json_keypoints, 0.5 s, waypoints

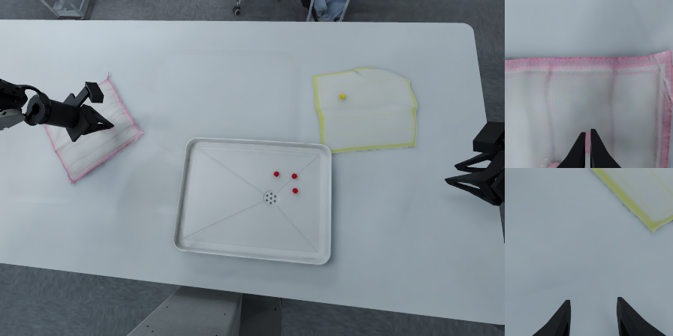R 419 -523 118, 18 24 -95, 79 -61 -1, 34. L 516 322 34, 18 -22 -96, -77 -63 0, 4. Camera 323 -145 541, 19 8 -98, 8 -99 -7
{"right": {"points": [397.3, -551.5, 232.4, 397.4, -506.0, 118.2, 440.0, -539.1, 117.7]}, "left": {"points": [493.7, 349.2, 149.0, 506.4, 314.9, 34.1, 524.8, 330.0, 34.1]}}

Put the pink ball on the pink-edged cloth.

{"right": {"points": [397.0, -551.5, 232.2, 397.1, -505.8, 118.0, 440.0, -539.0, 117.6]}, "left": {"points": [496.1, 349.0, 137.7, 510.3, 315.0, 23.1, 525.8, 327.5, 23.0]}}
